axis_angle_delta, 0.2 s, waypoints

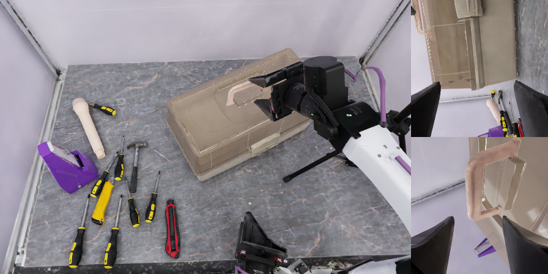R 437 -98 277, 76 35 -55, -49 -24 -84, 56. L 154 -64 113, 96 -26 -11, -10 3 -99, 82. Camera 28 37 842, 45 0 -89, -3 -100 -1

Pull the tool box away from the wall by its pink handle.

right position: 0.4 0.2 1.1; rotation: 0.60 -0.80 -0.01 2.2; gripper: 5.6
left position: -0.7 -0.8 1.2; rotation: -0.95 -0.10 -0.29 3.7; gripper: 8.3
